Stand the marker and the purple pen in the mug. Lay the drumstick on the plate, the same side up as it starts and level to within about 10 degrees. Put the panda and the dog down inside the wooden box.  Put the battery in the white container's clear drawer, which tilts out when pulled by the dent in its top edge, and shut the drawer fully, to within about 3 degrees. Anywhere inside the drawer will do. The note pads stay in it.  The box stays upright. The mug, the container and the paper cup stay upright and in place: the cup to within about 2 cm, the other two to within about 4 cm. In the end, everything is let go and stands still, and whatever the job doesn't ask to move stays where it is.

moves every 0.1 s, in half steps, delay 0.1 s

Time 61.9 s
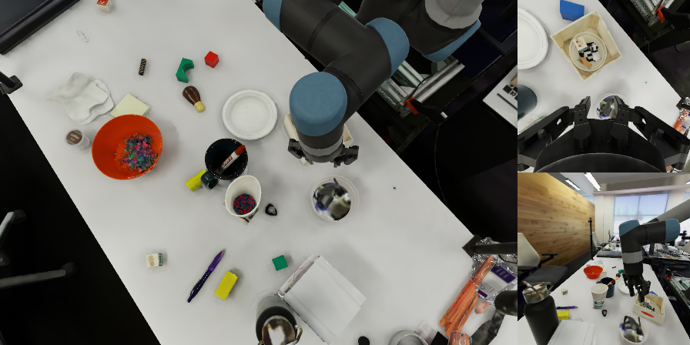C573 R536662302527596499593473475044

R460444371481538474500
R459446369481540474500
R457446368479540475500
R459452366479538475500
R460454368481538477500
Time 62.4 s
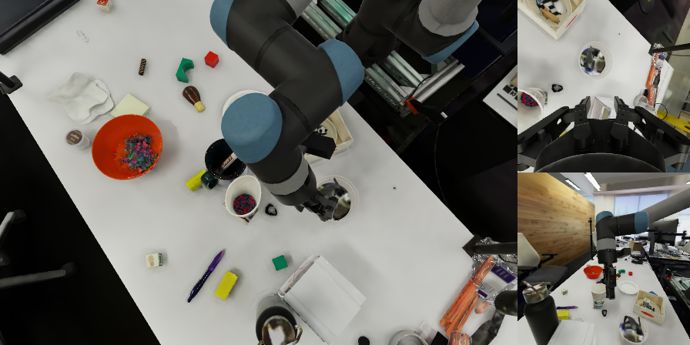C573 R527649272542587474574451455044

R467470380483534477500
R473482393486530481500
R488502427489520485500
R497514452493514490500
R503514480496506495500
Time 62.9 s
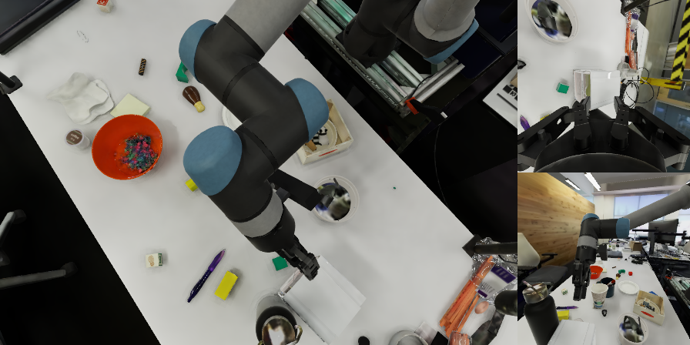C573 R521646251545577456556437447044

R503506490
hold
hold
hold
hold
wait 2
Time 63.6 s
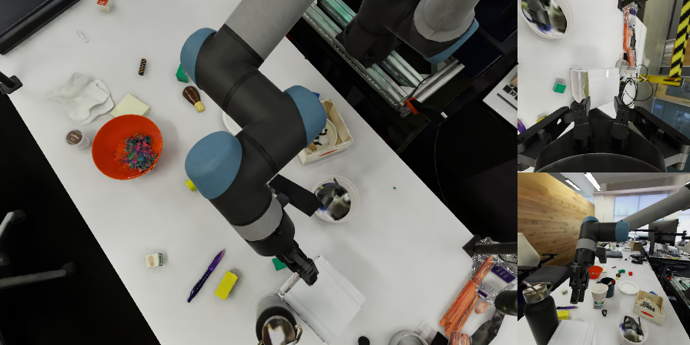C573 R522647249546577455555436447044

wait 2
R508518491
R514534482
R522554476
R522562476
R517554485
R508538491
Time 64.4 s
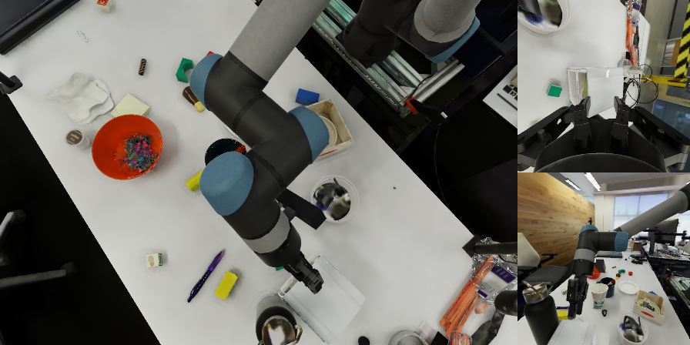C573 R525658245546577455555436447044

R503526498
R503528498
R493522510
R481518521
R500500500
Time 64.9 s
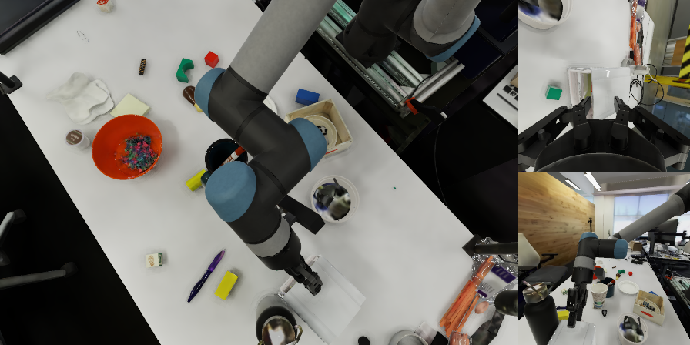C573 R525661244546576455555436447044

R500500500
R519488481
R505498496
R502498496
hold
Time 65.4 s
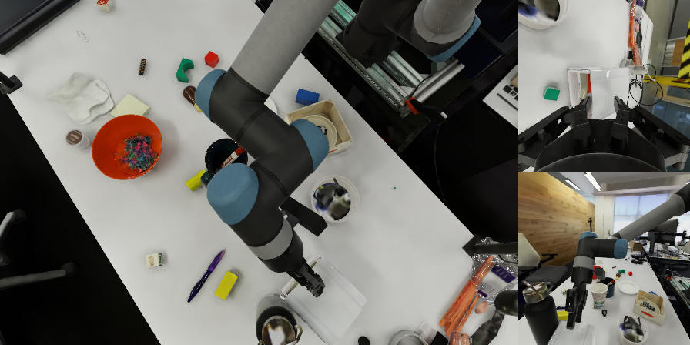C573 R527661244546576455555436447044

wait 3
R500502500
R502504499
R502506499500498500500
R503508498
R503506498
